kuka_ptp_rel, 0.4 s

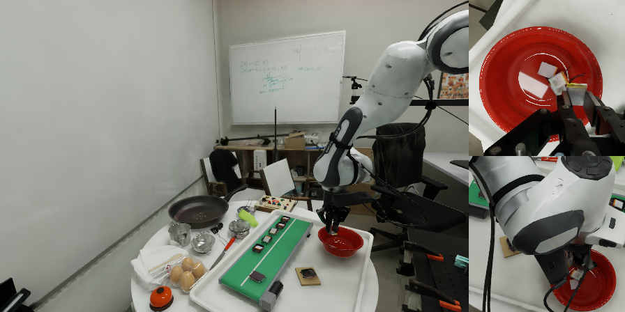R joints 25 29 -33 -138 43 157 1, 459 -116 104, 0 1 -100, 72 70 1, 21. Camera 331 745 604, 53 -81 -24, -84 -54 -4

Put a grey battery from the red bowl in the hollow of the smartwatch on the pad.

PTP_REL {A1 2.43, A2 -0.62, A3 3.74, A4 0.16, A5 -4.51, A6 0.94, A7 -9.23}
GRIP(0.5)
